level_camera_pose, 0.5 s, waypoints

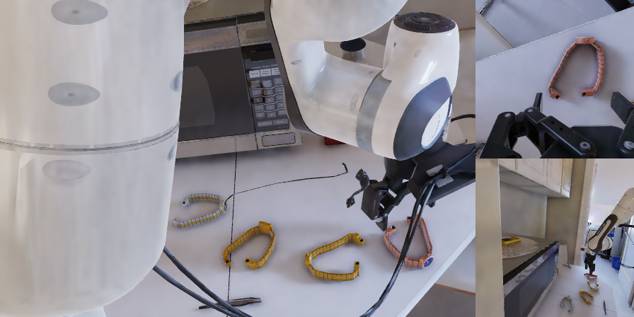R 170 648 547, 0 100 1, -91 0 -42, 88. Camera 691, -10 66 74, 99 15 0
R542662387500600501409500458088

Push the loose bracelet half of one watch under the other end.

R542667387500600500409500459088
